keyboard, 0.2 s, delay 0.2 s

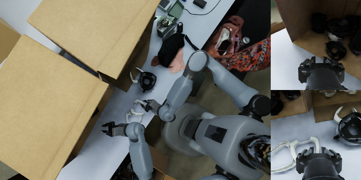R 40 1241 39, -47 85 24, 61 12 78, 28. L -229 1110 -135, -74 67 -4, -5 0 100, 27. Camera 1258, -1 99 11, 100 1 0

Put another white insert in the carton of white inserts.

R> a1 x28
